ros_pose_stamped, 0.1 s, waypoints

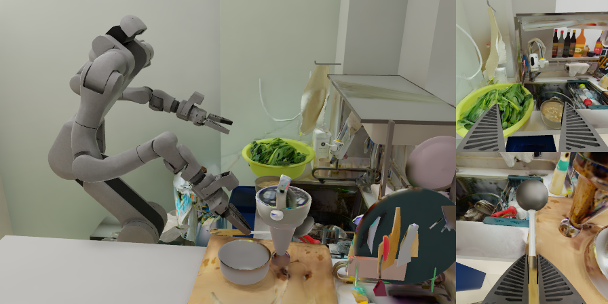R 458 -266 72, 65 4 -76, 6 -100 0, 17. L 345 258 276, 94 -1 -35, -2 -100 -2, 119. Camera 519 -1485 796, -10 93 -34, 99 10 0
right_pose: {position: {x: 0.4585, y: -0.2658, z: 0.0722}, orientation: {x: -0.937, y: -0.028, z: -0.347, w: 0.009}}
right_gripper: {position: 0.0166}
left_pose: {position: {x: 0.3452, y: 0.2585, z: 0.2756}, orientation: {x: -0.820, y: 0.011, z: -0.572, w: 0.002}}
left_gripper: {position: 0.1188}

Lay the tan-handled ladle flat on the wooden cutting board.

right_pose: {position: {x: 0.4645, y: -0.2828, z: 0.0681}, orientation: {x: -0.937, y: 0.045, z: -0.347, w: -0.015}}
right_gripper: {position: 0.0024}
